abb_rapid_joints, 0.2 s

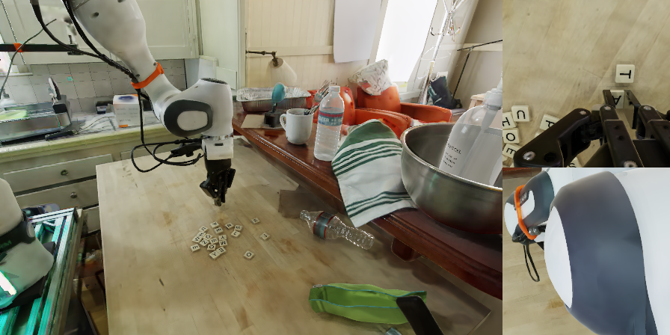R joints 5 14 -2 -138 -1 151 62, 495 23 29, -1 -2 -100, 85 53 -2, 17. Camera 307 -601 478, 38 80 -46, 91 -42 1
MoveAbsJ [4.8,13.6,-2.0,-137.6,-1.5,150.8,61.9], vmax, fine, tool0;
g_MoveTo 16.9;

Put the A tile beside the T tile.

MoveAbsJ [4.3,15.3,-1.4,-136.5,0.8,152.1,60.9], vmax, fine, tool0;
g_MoveTo 0.0;
